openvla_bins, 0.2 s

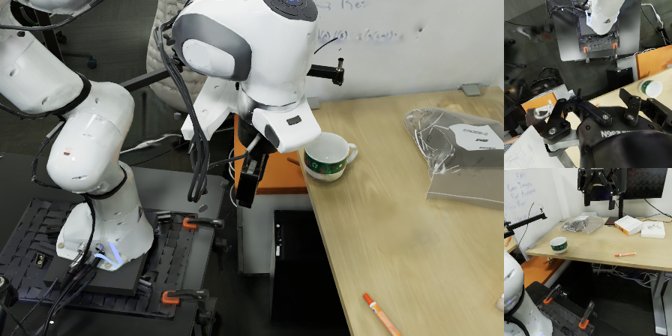R 0 29 838, -13 65 75, 25 -71 66, 88. Camera 1001, 0 -70 -71

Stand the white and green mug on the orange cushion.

162 125 165 120 141 133 255
